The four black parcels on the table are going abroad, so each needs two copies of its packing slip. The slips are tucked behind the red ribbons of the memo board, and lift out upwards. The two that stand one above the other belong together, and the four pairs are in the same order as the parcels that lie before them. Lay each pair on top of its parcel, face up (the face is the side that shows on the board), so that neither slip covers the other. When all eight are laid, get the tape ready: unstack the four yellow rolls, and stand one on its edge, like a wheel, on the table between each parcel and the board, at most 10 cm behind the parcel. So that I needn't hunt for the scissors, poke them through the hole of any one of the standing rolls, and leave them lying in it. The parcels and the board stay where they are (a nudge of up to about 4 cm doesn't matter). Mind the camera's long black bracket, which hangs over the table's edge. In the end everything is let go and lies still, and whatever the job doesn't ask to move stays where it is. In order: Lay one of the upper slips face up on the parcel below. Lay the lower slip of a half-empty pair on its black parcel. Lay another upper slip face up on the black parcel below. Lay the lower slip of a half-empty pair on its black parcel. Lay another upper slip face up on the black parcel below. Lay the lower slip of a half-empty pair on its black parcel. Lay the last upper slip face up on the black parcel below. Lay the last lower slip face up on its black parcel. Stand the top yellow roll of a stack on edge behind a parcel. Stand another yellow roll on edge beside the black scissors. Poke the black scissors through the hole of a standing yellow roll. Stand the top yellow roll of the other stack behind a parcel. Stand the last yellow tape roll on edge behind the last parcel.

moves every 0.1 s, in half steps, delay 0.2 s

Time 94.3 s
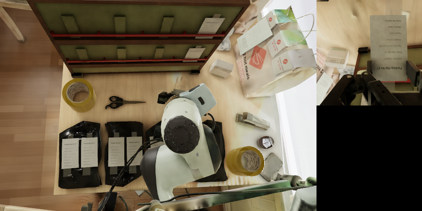C573 R542680307519587546402513516056e534602161

R497602367442468519490e505526487
R487580381450470521490e505522487
R485558401461474518490e504514488
R487536427474482515490e502508492
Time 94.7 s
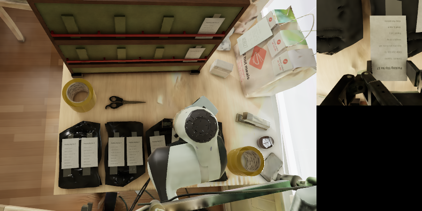C573 R544700286507599515400507495056e535608160

R493518453484490509490e502500492
R498506470490494506490
R500500475492496502490
R501498478493498501490
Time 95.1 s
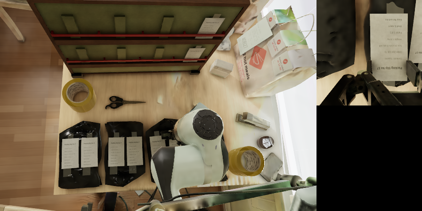C573 R542705279500600506401501488056e535610159

R501498478493498501490
R501498478493498501490
R501496482
R503496486
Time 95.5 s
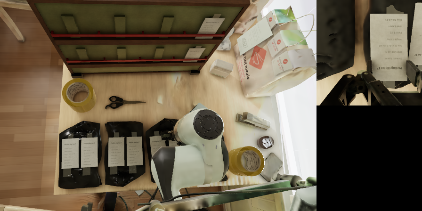C573 R542706279500600505401501488056e535610159

R505494491
R506494494
R505494496
R502492496
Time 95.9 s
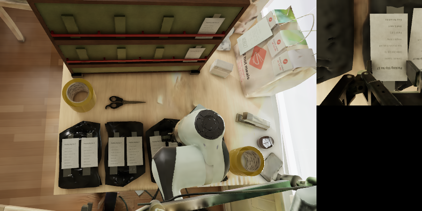C573 R542706277499600503401499487056e535610159

R502494496
R502494496
R499496497
hold
hold
